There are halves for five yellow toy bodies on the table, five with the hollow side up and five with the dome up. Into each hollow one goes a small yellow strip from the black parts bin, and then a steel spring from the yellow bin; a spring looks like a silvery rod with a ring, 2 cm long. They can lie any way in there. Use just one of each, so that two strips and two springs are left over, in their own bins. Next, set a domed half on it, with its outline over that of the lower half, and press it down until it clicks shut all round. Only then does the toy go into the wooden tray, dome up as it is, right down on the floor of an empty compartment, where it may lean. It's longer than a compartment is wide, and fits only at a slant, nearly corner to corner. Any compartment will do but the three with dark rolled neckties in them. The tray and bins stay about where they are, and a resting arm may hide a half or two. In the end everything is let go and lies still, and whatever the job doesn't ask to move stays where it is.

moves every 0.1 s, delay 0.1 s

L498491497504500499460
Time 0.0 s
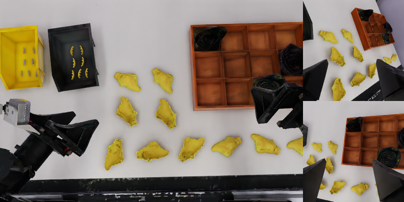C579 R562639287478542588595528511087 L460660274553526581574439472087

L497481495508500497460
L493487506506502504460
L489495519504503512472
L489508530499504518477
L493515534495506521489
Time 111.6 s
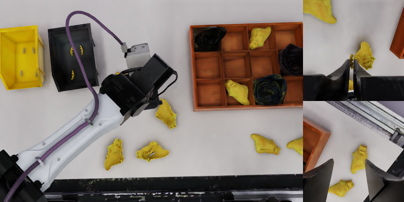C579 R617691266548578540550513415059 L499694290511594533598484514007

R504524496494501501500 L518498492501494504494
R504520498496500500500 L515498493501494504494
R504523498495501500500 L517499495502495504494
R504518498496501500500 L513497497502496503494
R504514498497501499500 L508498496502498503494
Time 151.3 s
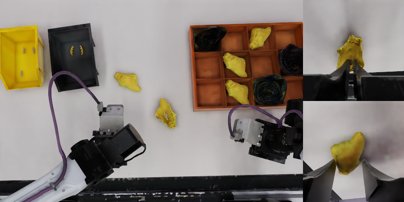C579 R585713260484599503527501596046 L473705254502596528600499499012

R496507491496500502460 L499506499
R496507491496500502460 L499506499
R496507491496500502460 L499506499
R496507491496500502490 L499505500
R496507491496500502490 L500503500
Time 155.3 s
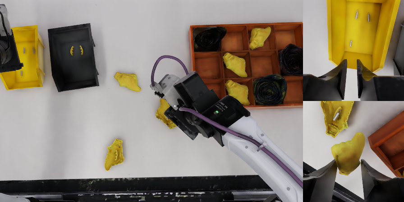C579 R525696277477596517566502575043 L402690317477588541597516520017

R468494516502512500490 L489528509492501501500
R472496514502511500490 L493524505493501501500
R477496513502510499490 L495517505495501500500
R484495511503508500490 L495504508
R487496510503506499490 L495501508500501501500
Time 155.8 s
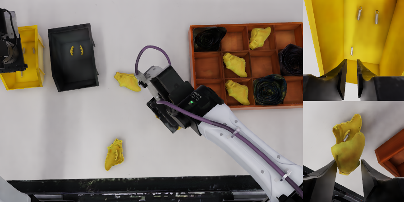C579 R515696280480597516573504568043 L400704317478594528597518517017

R490498508503505499490 L495500508501501501500
R490499508503504499490 L495502507500501501500
R490500508503504499490 L495503507
R491499508504503499490 L495503507500501501500
R490498509504503499490 L495501507500501501500
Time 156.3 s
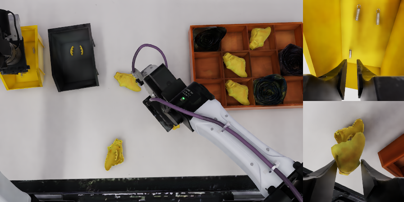C579 R513699280482597514576504565043 L400708316478595524597518516017

R490497509504503499490 L495501508
R490497509504503499490 L495501508501501501500
R492496508505502499490 L495497508
R493495507505502500490 L495495509
R493493507505502500490 L495493510503500501500
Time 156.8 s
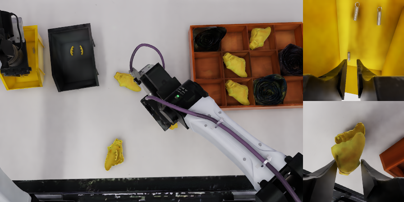C579 R512700280484598513577504564043 L400711315479595521597518515017

R494493508505502500490 L495493510503500501500
R494493508505501500490 L495492510503500501500
R494493508505501500490 L495492510503500501500
R494494507505501501490 L495493508
R496497505504501501490 L496495504
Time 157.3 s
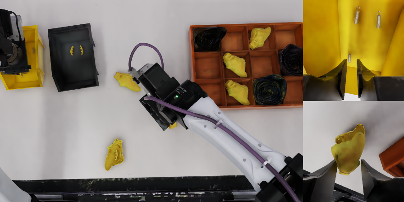C579 R511699281484598515577502564043 L399710317478595523597518516017

R498498504 L498498501
R498498504
R498499503
R499499501
hold
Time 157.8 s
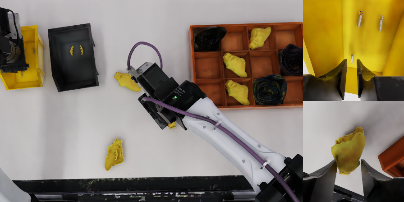C579 R510699282484597518578501563043 L398709318478595524597519516017

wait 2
R501500498
R501500498
R501499498
R501500498
R501499498
R501499498
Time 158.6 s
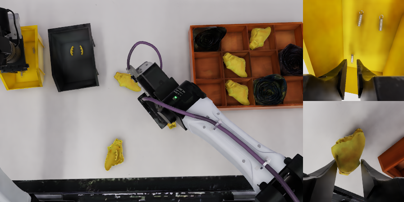C579 R510699282484597518578501563043 L398709318478595523597519516017

hold
hold
R502505499498499499490 L500503500
R504513498496499498490 L500506499499499499500
R504518497495499497490 L500508498498498499500
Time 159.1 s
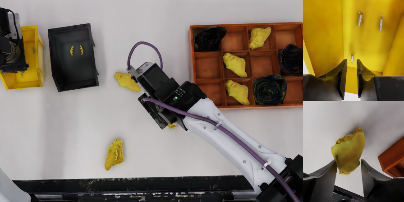C579 R510699282484597518578501563043 L398709318478595523597519516017

R505522496494499496490 L500510497497497499500
R504525496493499496490 L500511497497498499500
R505527496493499496490 L500510497497498499500
R504526496494499496490 L500508497
R504523496495499497490 L500506498
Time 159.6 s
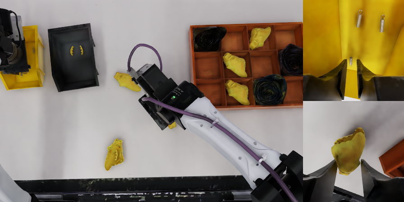C579 R511702281486598516578501563043 L398712317478595520597519515017

R504521497495499497490 L500506498
R505521497495499497490 L500506498
R505522496494499496490 L500506498
R505522495494499496490 L500507497
R505520495494499496490 L500507497
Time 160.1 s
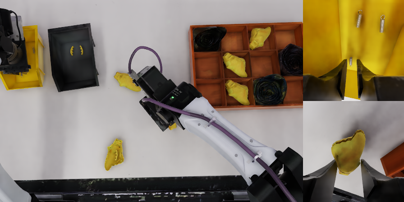C579 R511705281487598514578501563043 L398712317478595520597519515017

R505519495494499497490 L500506497
R505519495494499497490 L500506498
R506519495494499496490 L500506498
R505519495494499496490 L500506498
R506517495495499496490 L500506498
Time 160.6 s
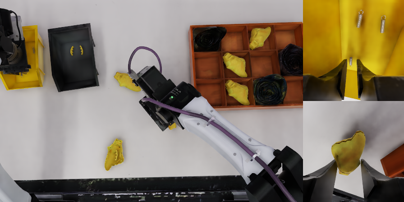C579 R511705281488598514578501563043 L398712317478595520597519516017

R505514495495499497490 L500506498
R505514495496499497490 L500506498
R505514495496499497490 L500506498
R505514495496499497490 L500506498
R506514495495499497490 L501505498
R506514495495499497490 L500505498
R505514495496499497490 L501505498
R505514495496499497490 L500505498
R506514495496499497490 L500505498
R506514495496500497490 L500505498
R505514495496500497490 L500507497498499500500
R505514495496500497490 L500510497
R506514495496500497490 L500510496498499500483
R506514495495500497490 L500509497498499500483
R505514495496500497490 L499509496497500500490
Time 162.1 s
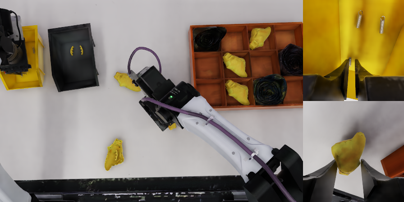C579 R511706281488598514577501564043 L399712317479596520597518518011

R505514495496500497490 L498508495497500501500
R506514495496500497490 L498508496497500501500
R505514495495500497490 L498508495497500501500
R505514495496500497490 L498508496497500501497
R506514495496500497490 L498508495497500501497
R506514495496500497490 L498494499501500501497
R505514495496500497490 L498481503505500502497
R506514495495500497490 L497467505508500502497
R505514495496500497490 L497454508512500502497
R505514495496500497490 L497440509515500502497
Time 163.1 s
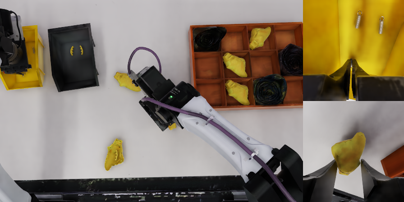C579 R511706281488598513577501564043 L399712317479595521597517518004

R505514495496500497490 L497427511519501503497
R505514495495500497490 L499419511521501503497
R506514495496500497490 L501419508521501503497
R506514495496500497490 L507426500520501502497
R505514495496500497490 L513433493518501501497
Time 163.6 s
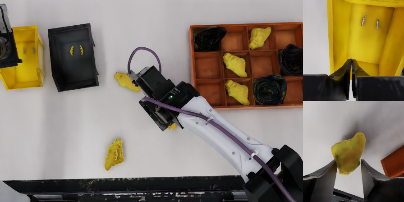C579 R511706281488598513577501564043 L398695319477590536596516522004

R505514495496500497490 L523444484516502499497
R506514495496500497490 L530450481516503498497
R502501498499500500490 L537460477514504496497
R499488502503500503490 L540467476513504495497
R498482503505500504490 L540473478512503494497
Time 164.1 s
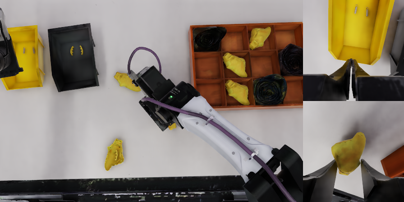C579 R511706281488598513577501564043 L406685311478586545597512522004

R497475504506500505490 L540478478511503493497
R496466505508500507490 L540480478510503493497
R495459507510500508490 L540480477510502492497
R498456508511499509490 L540480477510502491497
R501456508511499509490 L540481477509502491497
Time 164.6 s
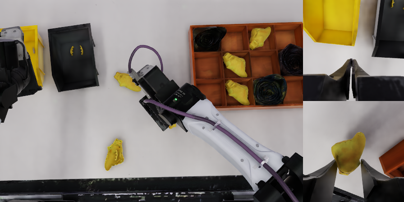C579 R511700281484597518577501564043 L420685300485586549598505520004

R507460508511497507490 L539482476509502491497
R512464509511496506490 L540483476508502490497
R517468511511494505490 L539485475507502490497
R520470513512492505490 L539485475506502490497
R521473515512490504490 L539486474505502490497
